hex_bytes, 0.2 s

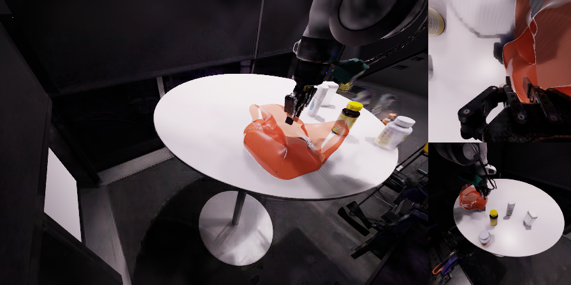R 248 262 454, -1 100 -1, -76 -1 -65, 29. Camera 332, 2 62 78, 100 -3 0

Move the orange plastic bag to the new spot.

80C7AA8027FF7F87EEFFF
